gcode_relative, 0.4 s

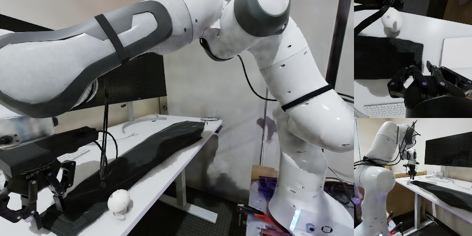R 502 446 42, -3 0 -100, -15 99 0, 39. Camera 133 525 300, 48 -84 -24, -87 -48 -4

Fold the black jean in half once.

G91 G1 X0.3 Y0.8 Z-11.1 A0.0 B0.0 C0.0 S38.6
